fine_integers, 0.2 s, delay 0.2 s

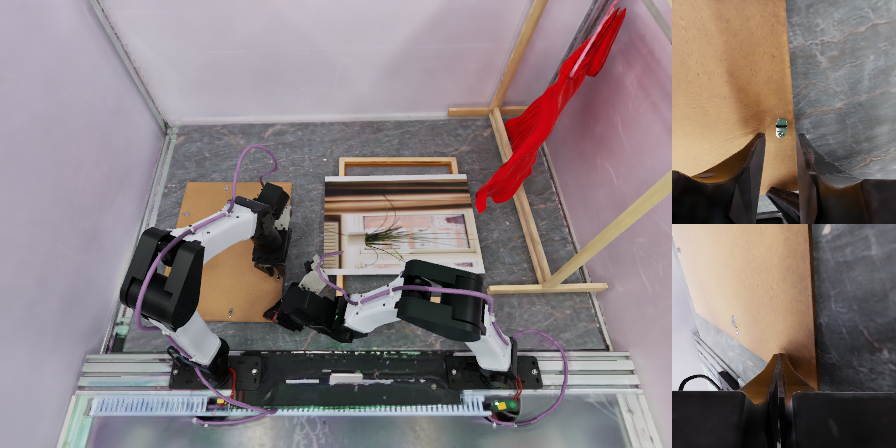R 135 197 15, 45 68 -58, -13 -59 -80, 0. L 239 185 25, 8 -10 -99, -12 -99 9, 25. Camera -163 10 952, 50 3 -87, 0 -100 -3
13511,19727,1506,-21857,4031,-4537,0,23927,18494,2464,30388,-1769,1303,2486

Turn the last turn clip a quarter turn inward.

13438,19250,734,-22195,3967,-4632,0,24230,18648,2420,30520,-1805,1437,2600
